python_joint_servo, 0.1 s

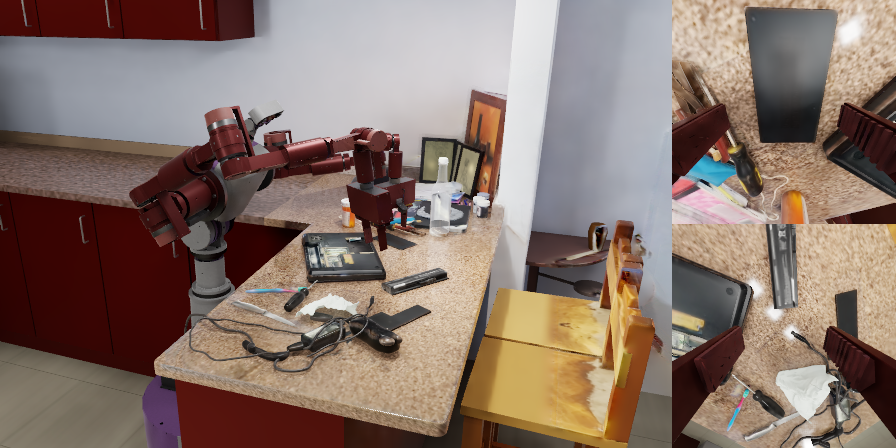R joints 58 75 -15 -69 114 86 4, 551 -166 154, 16 6 -99, 73 -68 8, 70. L joints -35 64 -9 -93 -97 102 -39, 497 238 51, 1 0 -100, -48 -88 0, 92. Camera 983 -1678 778, -32 88 -34, 94 34 0
right.servo_j([1.021, 1.314, -0.257, -1.202, 1.990, 1.504, 0.073])
right.gripper.move(0.070)
left.servo_j([-0.619, 1.111, -0.164, -1.616, -1.685, 1.780, -0.673])
left.gripper.move(0.092)

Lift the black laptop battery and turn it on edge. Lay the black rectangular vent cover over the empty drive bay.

right.servo_j([0.905, 1.479, -0.236, -0.920, 1.979, 1.544, -0.060])
left.servo_j([-0.619, 1.110, -0.169, -1.622, -1.688, 1.778, -0.673])
